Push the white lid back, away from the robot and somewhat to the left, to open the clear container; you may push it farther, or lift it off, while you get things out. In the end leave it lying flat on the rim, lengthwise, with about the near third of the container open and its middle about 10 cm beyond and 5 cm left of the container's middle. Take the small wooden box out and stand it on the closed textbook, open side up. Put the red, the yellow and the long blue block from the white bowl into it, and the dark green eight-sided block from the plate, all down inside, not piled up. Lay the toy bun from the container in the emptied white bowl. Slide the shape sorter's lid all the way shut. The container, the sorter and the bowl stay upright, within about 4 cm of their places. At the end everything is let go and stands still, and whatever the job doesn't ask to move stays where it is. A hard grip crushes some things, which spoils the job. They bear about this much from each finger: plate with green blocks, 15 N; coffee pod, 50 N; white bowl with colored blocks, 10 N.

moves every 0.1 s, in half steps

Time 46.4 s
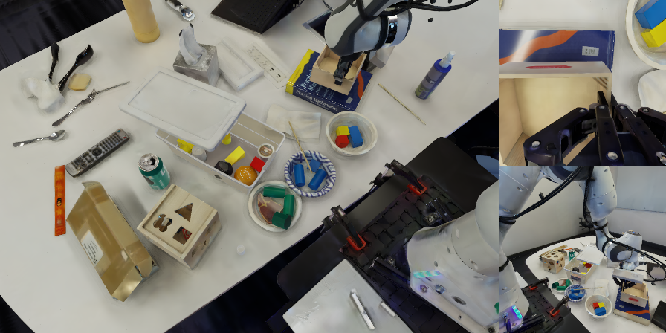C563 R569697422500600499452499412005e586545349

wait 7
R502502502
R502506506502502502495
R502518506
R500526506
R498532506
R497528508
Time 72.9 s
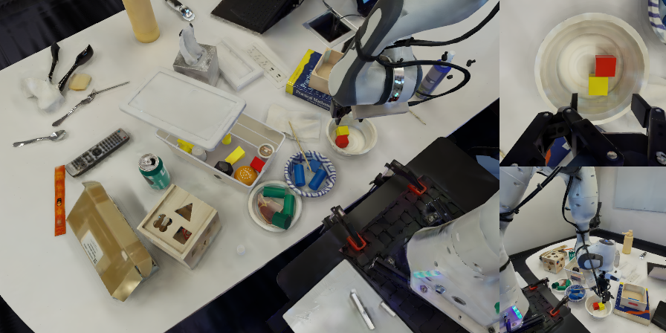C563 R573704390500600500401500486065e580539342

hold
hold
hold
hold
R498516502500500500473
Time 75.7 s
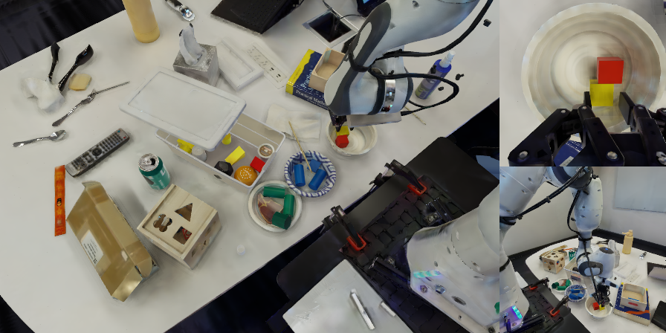C563 R573714391500600500401500487038e580548349

R502506498
R502512498
R502518498
R500522500
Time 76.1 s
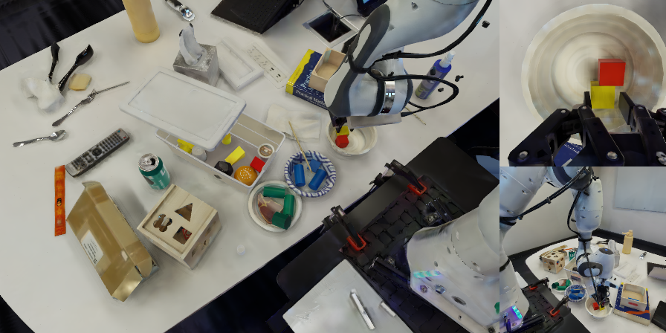C563 R573715391500600500401500486038e580549350

R498522502
R498522502
R498516502
R498510502
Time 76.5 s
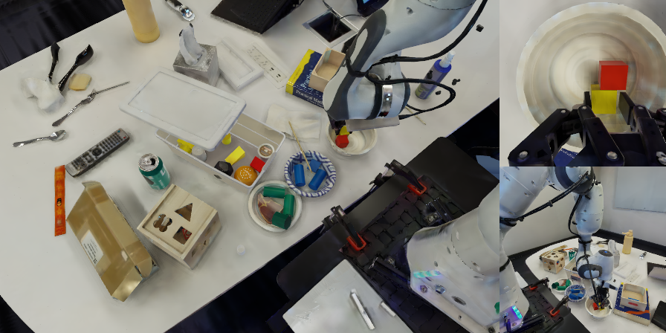C563 R573717391500600500401500486038e580551351

R500504504
hold
hold
hold
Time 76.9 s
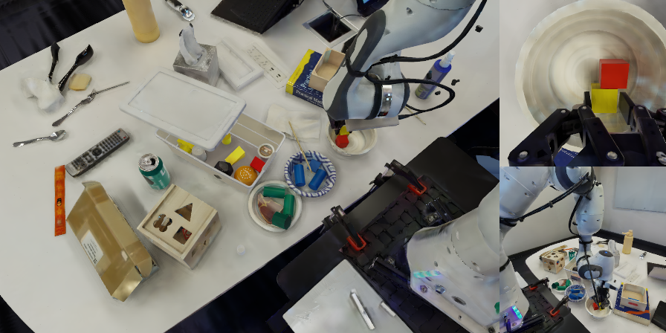C563 R573718391500600500401500486038e580551352

hold
hold
hold
hold
R500500498500500500462
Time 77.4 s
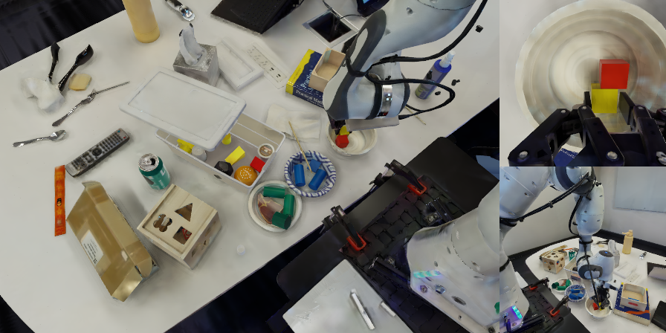C563 R573718391500600500401500486036e580551352

R500500498500500500462
R500500498500500500465
R500500498500500500471
R500500498500500500471
R500500498500500500471
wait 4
R500456498
R500412498
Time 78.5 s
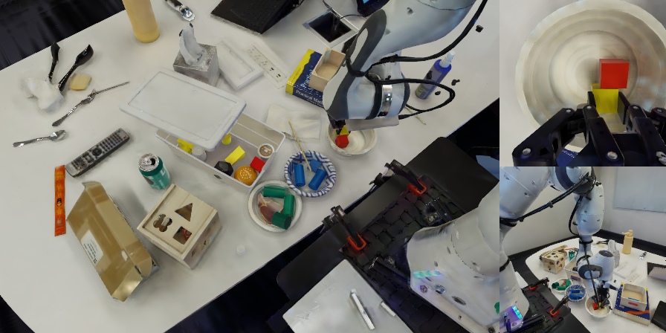C563 R573717392500600500401500486029e580550351

R498370502500498500490
R500336500498494498490
R495336518498482498490
R488346533498470498490
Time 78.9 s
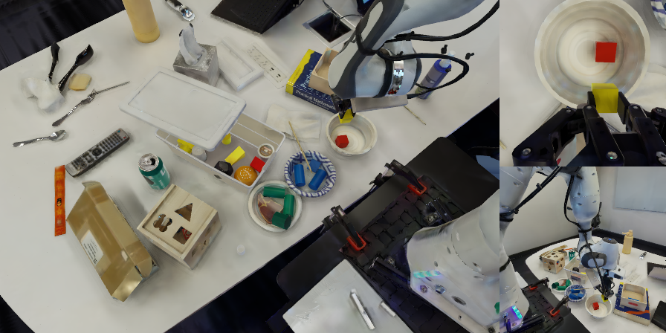C563 R572702395499600501401499484029e581539343

R483388549498460498490
R486424561496454496490
R485462575496450496490
R484486585496450496490
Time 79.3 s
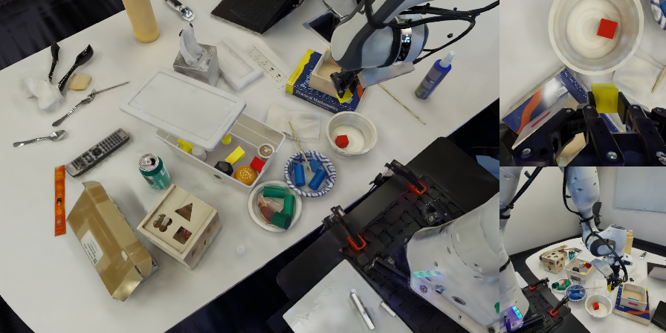C563 R569688404499600501407499462029e583532336

R482500593498450496490
R481508598496448496490
R479512598496448498490
R477514600496448498490
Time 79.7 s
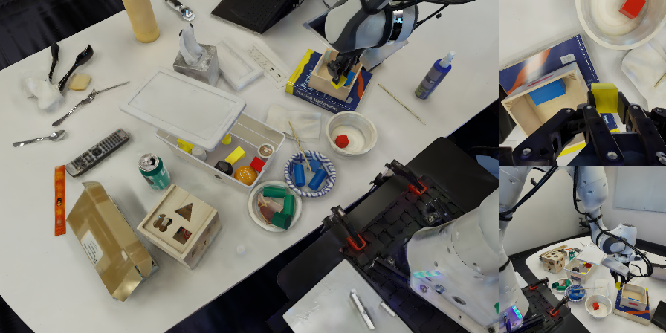C563 R566687417499600501420500440029e584536341

R483510573496464498490
R485510569498468498490
R484508563498468496490
R484506561498468496490
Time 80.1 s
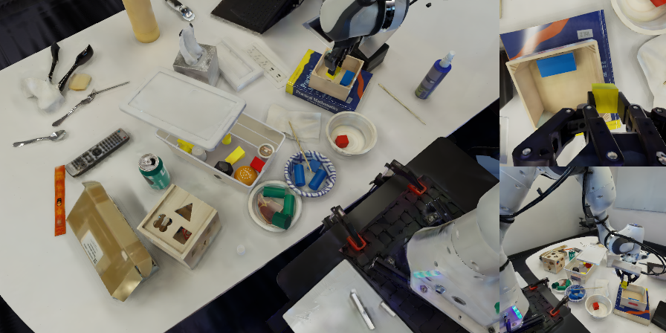C563 R564689427499600501433500426029e584542346

R487504547496476498490
R489504541496480498490
R493502537496482498490
R492502533498484496490
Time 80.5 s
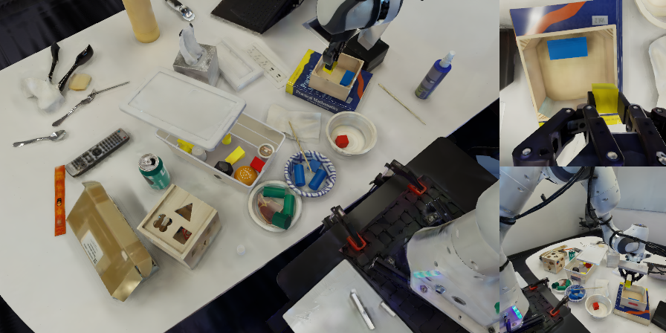C563 R562689434499600501443500418029e585546349

R492500531498486496490
R492500527498486496490
R492500525496486498490
R494500524496488498490
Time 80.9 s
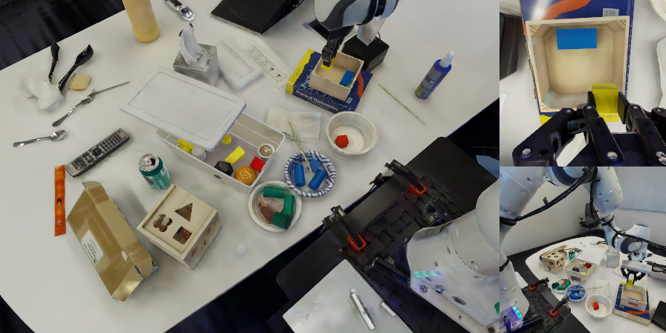C563 R561690437499600501448501414029e585548351

R496500524496488498490
R497500518498492496490
R497500510498494496490
R496500504
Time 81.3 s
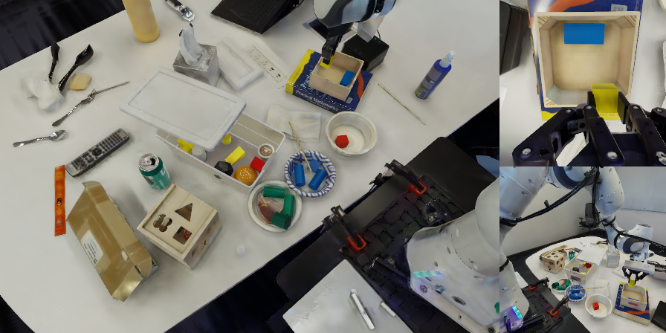C563 R561690439499600501451501413029e585549352

R496498502
R498496502
R498496502
R498498502
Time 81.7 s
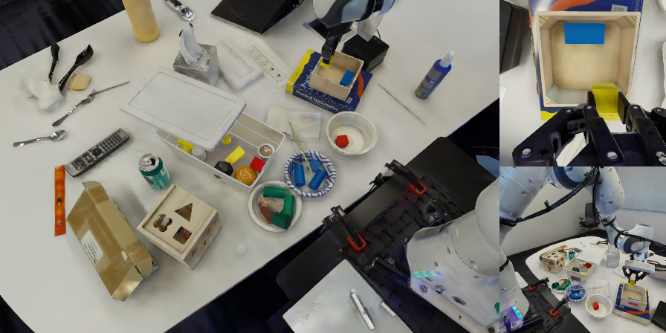C563 R561690440500600500452500412029e585550352

hold
hold
hold
hold
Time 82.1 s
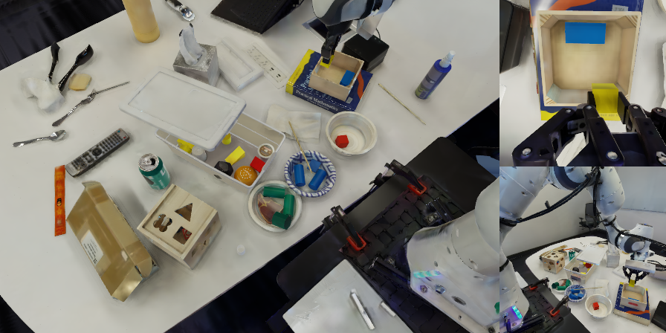C563 R561690440500600500453500412029e585550352

hold
hold
hold
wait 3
R502522500
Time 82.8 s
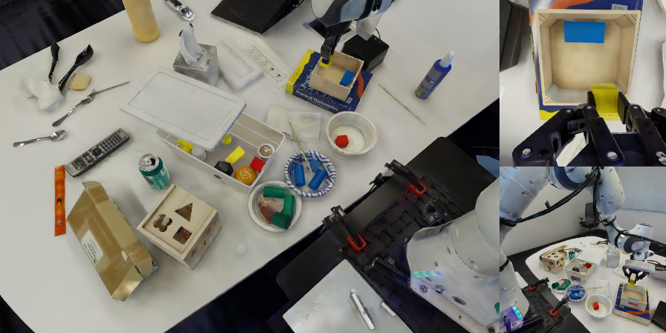C563 R560690440500600500453500412029e585551352

R504546502
R502562502
R500568506
R499562510
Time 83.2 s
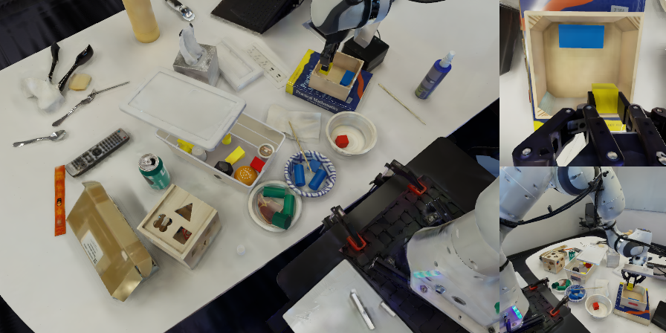C563 R561697438501600498452498412029e584554354

R499544512
R499534514
R499526514
R499524514
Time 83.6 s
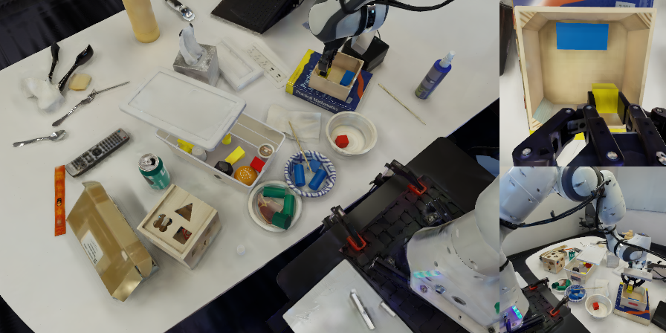C563 R561702438501600498452498412029e584558356

R499524512
R499524510
R499524510
R499524510
